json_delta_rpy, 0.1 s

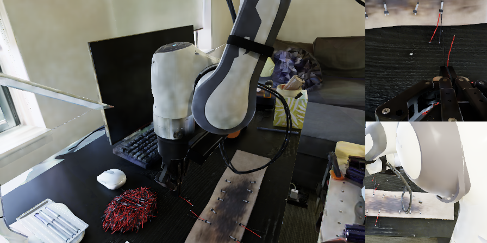R 448 223 75, 4 2 -100, -5 100 1, 4. Camera 158 611 497, 50 -75 -44, -84 -54 -5

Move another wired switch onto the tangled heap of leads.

{"arm": {"position": {"x": 10.9, "y": 5.7, "z": -0.5}, "rotation": {"roll": 0.2, "pitch": -0.3, "yaw": 0.6}, "grip": 0.00}}
